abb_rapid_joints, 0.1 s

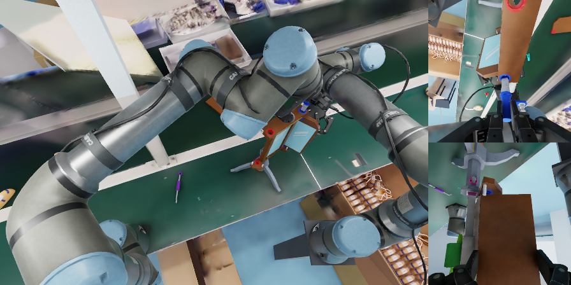R joints -74 -99 -97 -130 135 25, 313 -240 297, -75 50 -42, -55 -83 -1, 80. L joints -140 -96 -75 -64 89 181, 322 -210 494, 35 -43 -83, 78 63 1, 14. Camera -80 39 1008, 46 1 -89, -1 -100 -2
T_ROB_R: MoveAbsJ [-74.2,-98.6,-97.1,-130.0,135.0,24.6], vmax, fine, tool0;
T_ROB_R: g_MoveTo 80.3;
T_ROB_L: MoveAbsJ [-139.9,-95.7,-75.4,-63.9,88.9,181.0], vmax, fine, tool0;
T_ROB_L: g_MoveTo 14.5;

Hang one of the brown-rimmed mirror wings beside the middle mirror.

T_ROB_R: g_MoveTo 39.9;
T_ROB_L: MoveAbsJ [-139.9,-95.6,-76.5,-63.0,88.9,181.0], vmax, fine, tool0;
T_ROB_L: g_MoveTo 0.0;
